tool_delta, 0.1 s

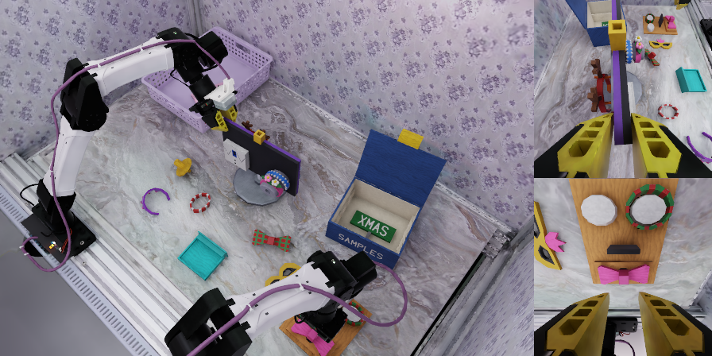R 100 971 289, -2 100 -4, 74 -2 -67, 35. L -105 881 767, 53 71 -47, -65 -2 -76, 18. Camera 1057, 0 82 57, 100 1 0

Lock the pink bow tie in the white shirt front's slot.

R504501509500502499507 L500500500500500500499
